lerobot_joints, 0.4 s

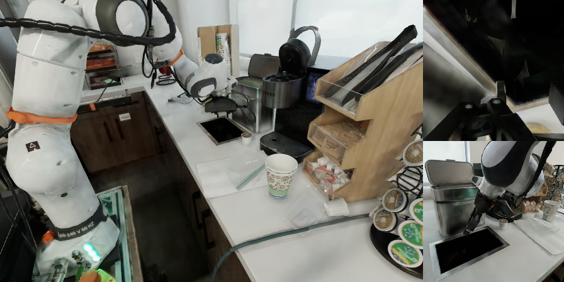R joints 16 27 14 -112 26 163 -55, 623 359 71, 27 42 -87, -84 54 0, 45. Camera 199 -516 487, 32 80 -50, 91 -41 -9
{"j1.pos": 15.8, "j2.pos": 27.3, "j3.pos": 13.9, "j4.pos": -111.9, "j5.pos": 26.3, "j6.pos": 162.7, "j7.pos": -55.3, "grip.pos": 51}

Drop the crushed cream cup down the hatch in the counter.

{"j1.pos": 20.3, "j2.pos": 17.7, "j3.pos": 5.5, "j4.pos": -119.5, "j5.pos": 17.8, "j6.pos": 156.9, "j7.pos": -43.1, "grip.pos": 57}
